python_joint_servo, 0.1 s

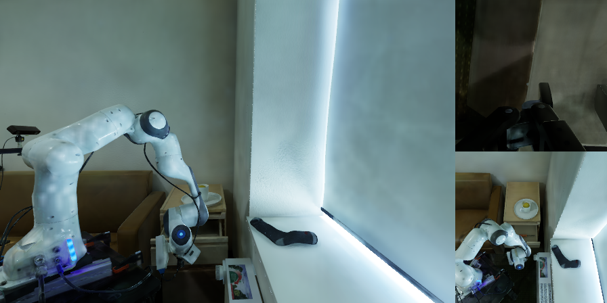R joints 2 62 -20 -122 116 117 -85, 455 -31 208, 45 58 -68, 42 53 74, 40. Camera -210 -839 844, 79 60 -13, 61 -79 -1
arm.servo_j([0.035, 1.076, -0.343, -2.133, 2.030, 2.043, -1.485])
arm.gripper.move(0.040)

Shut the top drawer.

arm.servo_j([0.055, 1.101, -0.284, -2.047, 2.112, 2.098, -1.429])
